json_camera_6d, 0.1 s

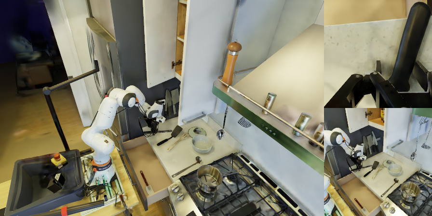R -88 237 1839, -18 83 53, -35 -56 75, 53. Camera 1290, 0 -81 -59
{"arm": {"position": [-0.088, 0.237, 1.839], "rotation": [-0.918, 0.054, -0.392, -0.353, -0.561, 0.749], "gripper": 0.053}}

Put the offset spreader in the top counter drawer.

{"arm": {"position": [-0.085, 0.238, 1.837], "rotation": [-0.915, 0.075, -0.396, -0.370, -0.546, 0.752], "gripper": 0.052}}
